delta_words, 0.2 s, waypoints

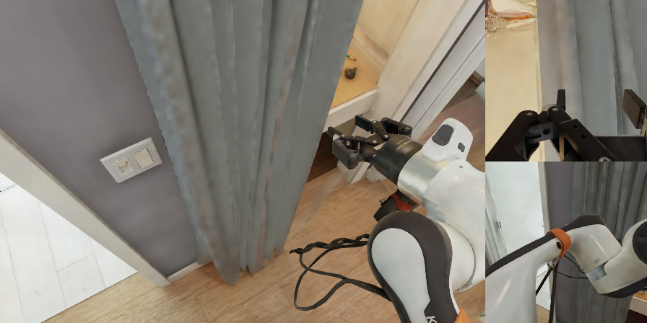R 200 549 373, -44 42 79, -88 -5 -46, 60. Camera 1857, 0 88 47, 100 0 0

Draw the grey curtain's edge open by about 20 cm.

R right 8 up 3 away 16 tipaway 1 cw 2 tipright 3 close 1
